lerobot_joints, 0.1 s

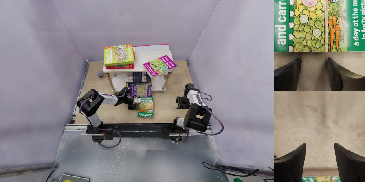R joints -18 75 42 -55 6 75, 186 -350 54, -1 -11 -99, -100 6 0, 53. L joints -42 97 37 11 39 37, 197 6 19, -6 -80 -59, -100 7 1, 50. Camera -176 -3 952, 49 1 -87, 0 -100 -1
{"right_j1.pos": -18.3, "right_j2.pos": 74.7, "right_j3.pos": 42.4, "right_j4.pos": -54.9, "right_j5.pos": 5.9, "right_j6.pos": 74.6, "right_grip.pos": 60, "left_j1.pos": -41.9, "left_j2.pos": 97.2, "left_j3.pos": 36.9, "left_j4.pos": 10.8, "left_j5.pos": 39.1, "left_j6.pos": 37.3, "left_grip.pos": 57}

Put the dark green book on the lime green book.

{"right_j1.pos": -18.3, "right_j2.pos": 74.7, "right_j3.pos": 42.4, "right_j4.pos": -54.9, "right_j5.pos": 5.9, "right_j6.pos": 74.6, "right_grip.pos": 60, "left_j1.pos": -47.0, "left_j2.pos": 101.2, "left_j3.pos": 42.5, "left_j4.pos": 12.6, "left_j5.pos": 35.3, "left_j6.pos": 31.8, "left_grip.pos": 58}
